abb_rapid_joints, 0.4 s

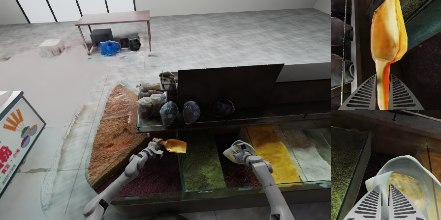R joints -66 -77 24 -98 61 -57 9, 571 -570 229, 66 -7 -75, 11 -98 18, 16. L joints 14 37 50 -106 38 21 -40, 702 -8 240, 73 -46 -51, -48 19 -86, 31. Camera -58 -26 1379, 70 -3 -71, -7 -100 -3
T_ROB_R: MoveAbsJ [-66.1,-76.9,24.0,-97.8,60.9,-56.9,9.1], vmax, fine, tool0;
T_ROB_R: g_MoveTo 16.1;
T_ROB_L: MoveAbsJ [13.7,37.0,49.7,-105.8,38.3,20.9,-40.2], vmax, fine, tool0;
T_ROB_L: g_MoveTo 31.2;

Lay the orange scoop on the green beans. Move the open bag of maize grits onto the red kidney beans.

T_ROB_R: MoveAbsJ [-62.6,-71.1,18.0,-96.7,54.6,-53.7,9.5], vmax, fine, tool0;
T_ROB_R: g_MoveTo 0.0;
T_ROB_L: MoveAbsJ [11.6,28.0,52.5,-100.0,42.7,20.0,-40.2], vmax, fine, tool0;
T_ROB_L: g_MoveTo 0.0;
